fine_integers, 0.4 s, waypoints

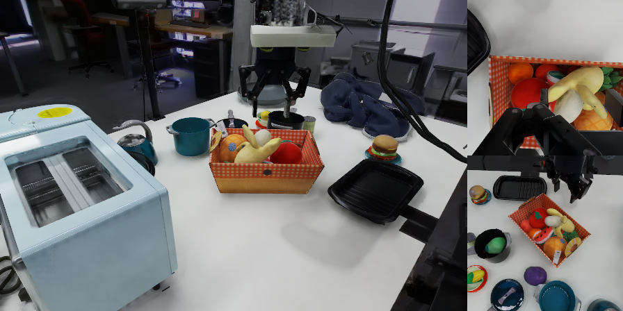R 578 -23 212, -2 5 -100, 69 72 2, 64. Camera 242 447 454, 59 -62 -52, -73 -69 0
57781,-2270,21218,-11535,-28805,-558,6364

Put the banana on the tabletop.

62924,-6184,20353,-16029,-26941,97,6366
